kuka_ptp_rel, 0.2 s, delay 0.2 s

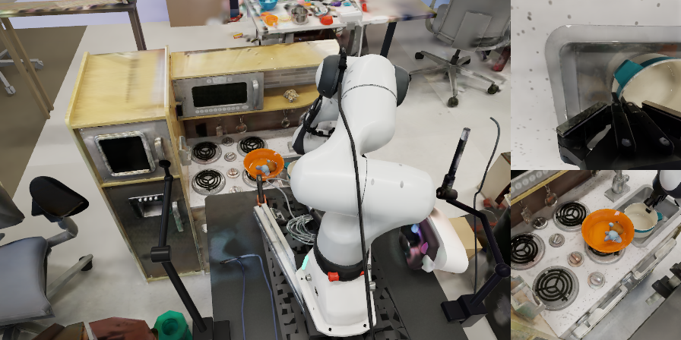R joints -18 73 5 -95 -2 175 -20, 584 -119 46, 11 6 -99, -7 100 5, 4. Camera -404 236 1169, 67 -7 -74, -10 -99 0

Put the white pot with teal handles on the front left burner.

PTP_REL {A1 -0.21, A2 -2.96, A3 0.10, A4 -2.74, A5 -0.01, A6 -0.25, A7 0.11}
GRIP(0.4)
